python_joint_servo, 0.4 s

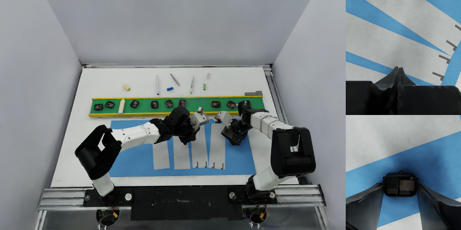R joints 4 91 48 -38 -14 -53, 266 -273 21, 15 25 -96, 86 -52 0, 44. L joints -51 100 61 -5 18 5, 240 -69 91, 19 -73 -66, -92 -37 14, 0. Camera -162 26 962, 52 0 -86, -1 -100 -1
right.servo_j([0.066, 1.583, 0.842, -0.665, -0.238, -0.927])
right.gripper.move(0.044)
left.servo_j([-0.894, 1.747, 1.069, -0.081, 0.321, 0.090])
left.gripper.move(0.000)

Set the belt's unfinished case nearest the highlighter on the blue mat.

right.servo_j([0.055, 1.591, 0.827, -0.636, -0.275, -0.949])
right.gripper.move(0.038)
